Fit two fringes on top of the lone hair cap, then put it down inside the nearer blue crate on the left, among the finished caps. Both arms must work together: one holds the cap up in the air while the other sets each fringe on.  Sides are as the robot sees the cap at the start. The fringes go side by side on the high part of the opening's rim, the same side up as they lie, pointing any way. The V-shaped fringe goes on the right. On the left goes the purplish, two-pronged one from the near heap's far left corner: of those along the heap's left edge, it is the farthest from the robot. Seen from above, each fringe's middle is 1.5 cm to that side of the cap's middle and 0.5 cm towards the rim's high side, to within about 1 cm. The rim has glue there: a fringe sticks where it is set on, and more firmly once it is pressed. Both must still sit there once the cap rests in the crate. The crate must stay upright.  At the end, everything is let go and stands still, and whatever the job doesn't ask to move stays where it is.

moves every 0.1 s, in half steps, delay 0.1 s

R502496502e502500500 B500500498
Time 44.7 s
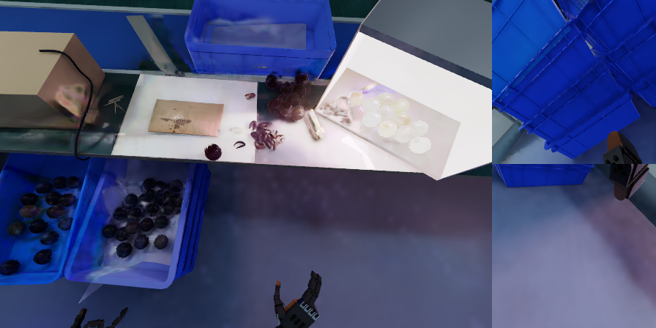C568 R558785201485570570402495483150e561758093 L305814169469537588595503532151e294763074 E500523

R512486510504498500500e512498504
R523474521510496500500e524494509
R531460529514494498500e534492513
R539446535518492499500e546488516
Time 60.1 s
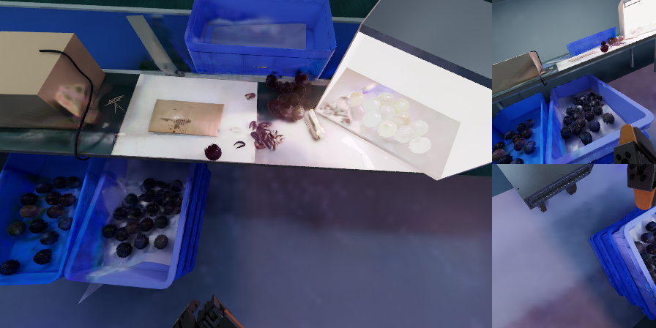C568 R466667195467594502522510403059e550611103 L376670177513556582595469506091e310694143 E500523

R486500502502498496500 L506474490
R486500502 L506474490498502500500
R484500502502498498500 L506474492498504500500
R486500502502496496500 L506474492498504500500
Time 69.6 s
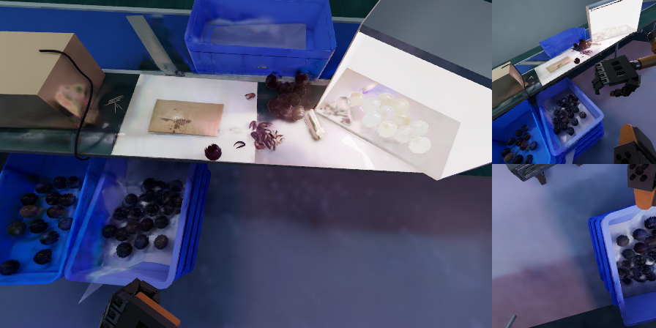C568 R430666208493599515543517411059e518586138 L391593154521579558598479494091e329612150 E520545

B515484499
B515484499
B515484499
B515484499
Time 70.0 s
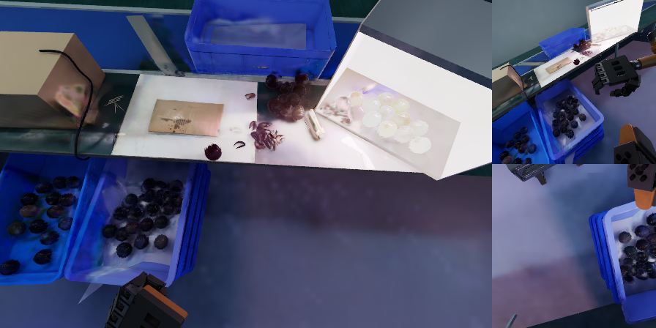C568 R434666212493599515543517411059e522586141 L395593158521579558598479494091e333612154 E520545

B516484499
B516484499
B516484499
B515484499
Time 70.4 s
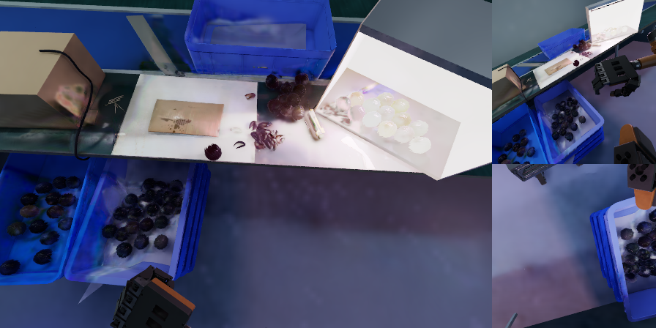C568 R438666216493599515543517411059e526586145 L398593161521579558598479494091e337612157 E520545

B515484499
B515484499
B515484499
B515484499
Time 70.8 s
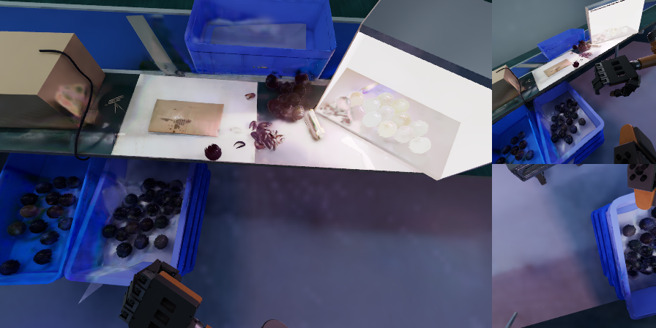C568 R442666219493599515542517411059e529586148 L402593165521579558597479494091e340612161 E520545

B516484499
B516484499
B516484499
B515484499
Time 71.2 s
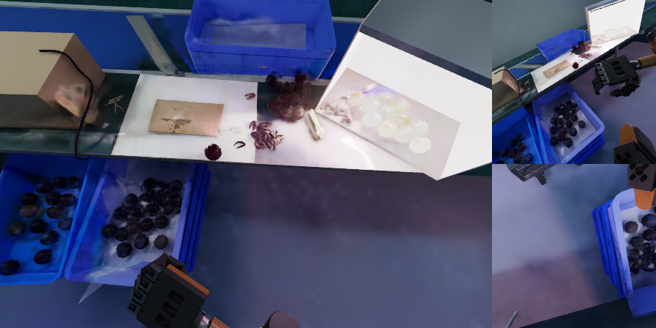C568 R445666223493599515542517411059e533586152 L406593168521579558597479494091e344612164 E520545

B515484499
B515484498
B515484498
B515484499
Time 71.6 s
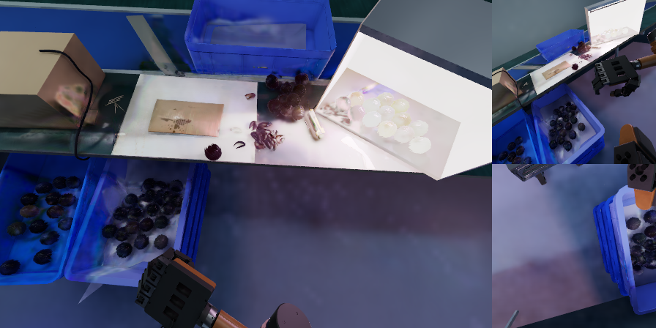C568 R449666226493599515542517411059e537586155 L409593172521579558597479494091e348612168 E520545

B516484499
B516484499
B516484499
B515484499
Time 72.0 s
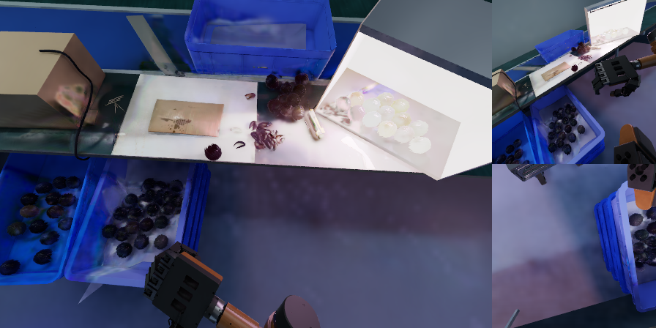C568 R453666230493599515542517411059e540586158 L413593175521579558597479494091e351612172 E520545

B515484499
B515484498
B515484499
B515484499
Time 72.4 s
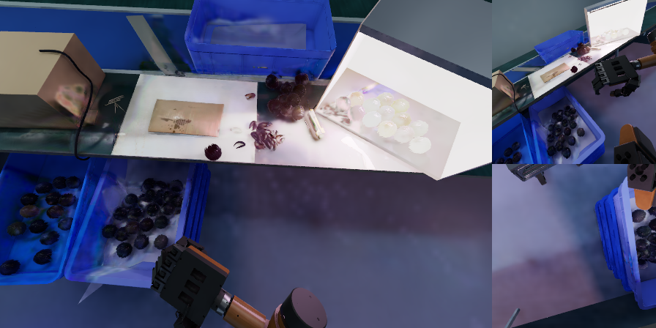C568 R457666233493599515542517411059e544586162 L417593179521579558597479493091e355612175 E520545

B516484499
B516484499
B516484498
B515484498
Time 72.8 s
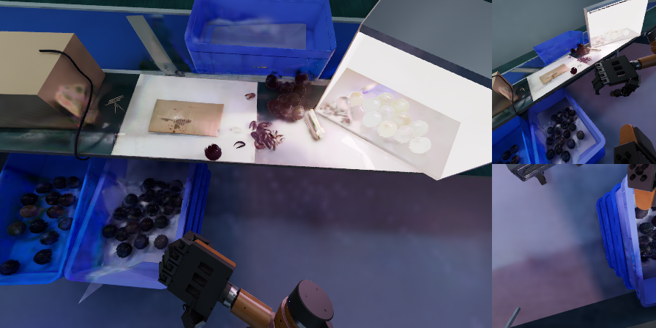C568 R461666236493599515542517411059e548586165 L421593182521579557597479493091e359612179 E520545

B515484499
B515484499
B515484499
B515484499
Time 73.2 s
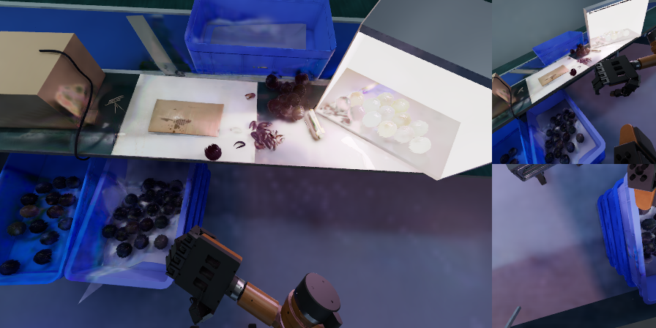C568 R465666240493599515542517411059e552586168 L424593186521579557597479493091e363612183 E520545

B516484499
B516484499
B516484499
B515484499
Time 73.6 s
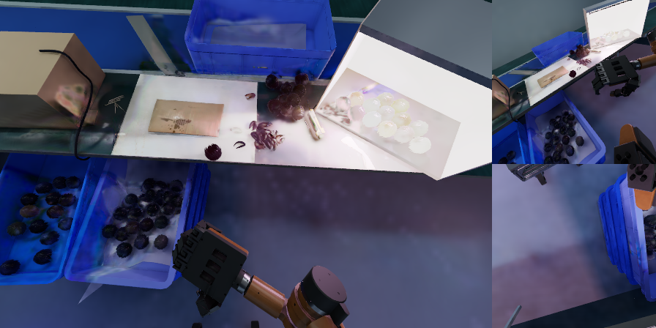C568 R468666243493599515542517411059e555586172 L428593190521579557597479493091e366612186 E520545

B515484499
B515484498
B515484498
B515484499
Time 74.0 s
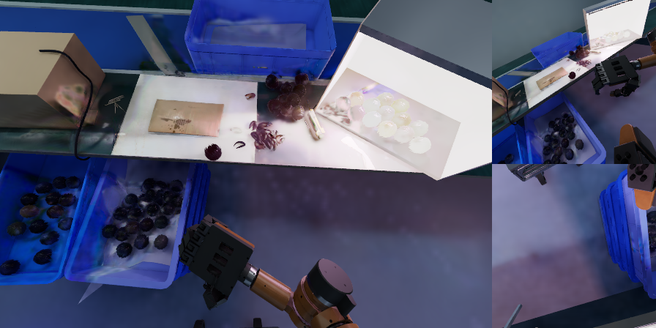C568 R472666247493599515541517411059e559586175 L432593193522579557597479493091e370612190 E520545

B516484499
B516484499
B516484499
B515484499
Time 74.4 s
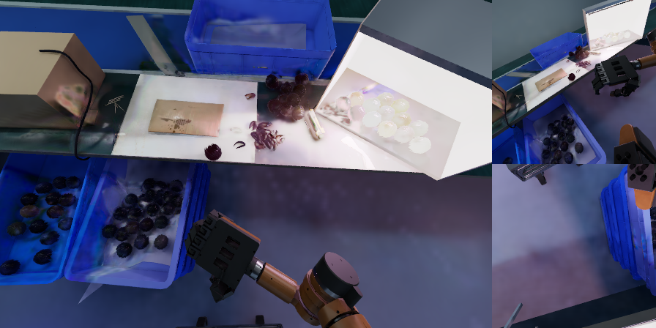C568 R476666251493599515541517411059e563586179 L436593197522579557597479493091e374612194 E520545

B515484499
B515484499
B515484499
B516484498
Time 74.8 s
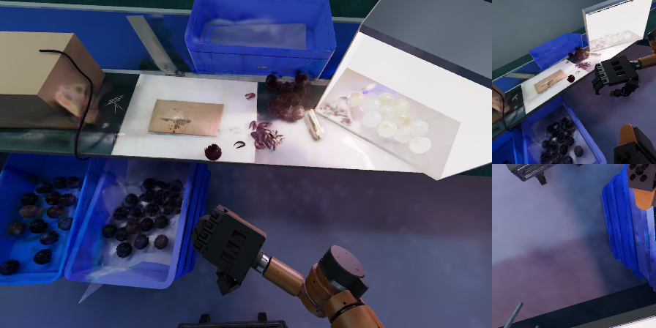C568 R480666254493599515541517410059e567586182 L440593200522579557597479493091e378612198 E520545

B516484498
B516484498
B515484499
B515484499
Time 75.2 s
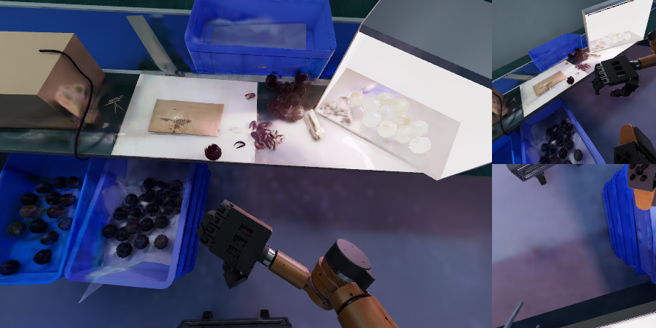C568 R484666257493599515541517410059e570586185 L443593204522579557597479492091e381612201 E520545

B515484499
B515484499
B515484499
B516484499
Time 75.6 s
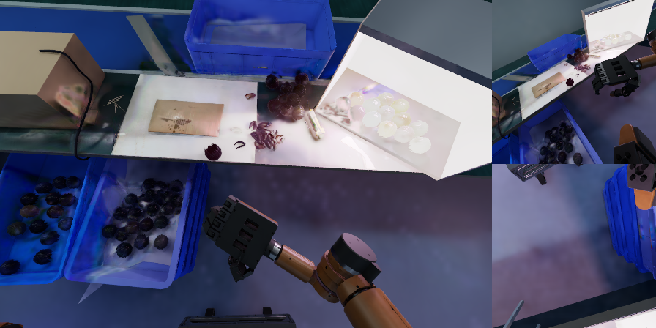C568 R488666261493599515541517410059e574586189 L447593207522579557597479492091e385612204 E520545

B516484499
B516484499
B516484498
B515484499
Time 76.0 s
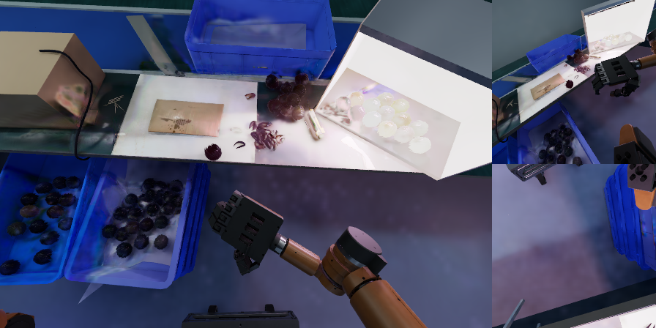C568 R491666264493599515541517410059e578586192 L451593211522579557597479492091e389612208 E520545

B515484499
B515484499
B515484499
B515484499
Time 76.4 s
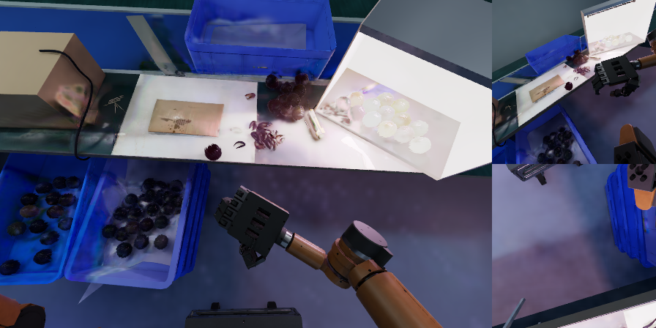C568 R495666268493599515541517410059e582586195 L455593214522579557597479492091e393612211 E520545

B515484498
B516484498
B516484499
B516484499
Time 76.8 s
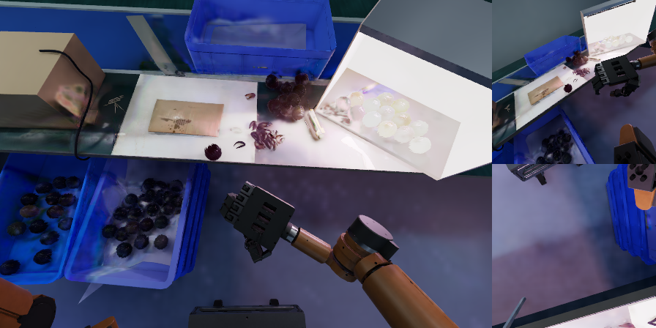C568 R499666271493599515541517410058e585586198 L458593218522579557597479492091e397612215 E520545

B515484499
B515484499
B515484499
B515484498
